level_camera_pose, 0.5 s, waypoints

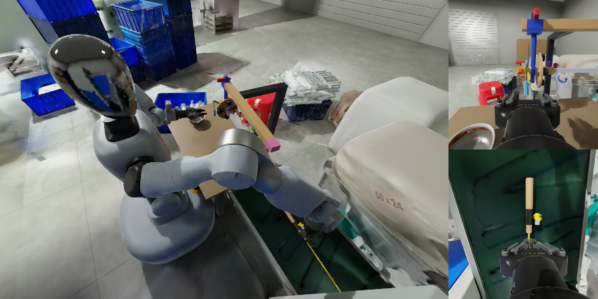R 346 816 193, 15 98 -11, 91 -10 40, 5. L -129 716 933, 92 17 35, 36 -1 -93, 33. Camera 1304, 0 76 65, 100 0 0
R586704298515598489591490540005 L468679483592517535536499407033

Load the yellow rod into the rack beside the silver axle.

R579703315515598490591490541000 L468679483592517535536499407034
